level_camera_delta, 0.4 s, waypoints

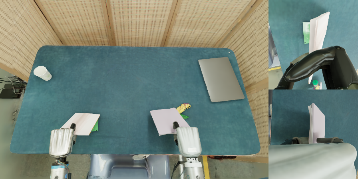R 186 659 62, -33 87 38, -11 -43 90, 14, tips -8 98 108, -29 116 143, -33 74 91, -46 79 77, -59 77 63. L -264 688 57, 22 91 36, -6 -36 93, 10, tips 3 109 97, 25 121 128, 34 86 85, 42 90 61, 55 91 48. Camera 854, 1 93 36, 100 -1 0

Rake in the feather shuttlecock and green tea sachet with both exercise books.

R500499500500500501486t500500500 L498475498501499500490t500500500i500499500
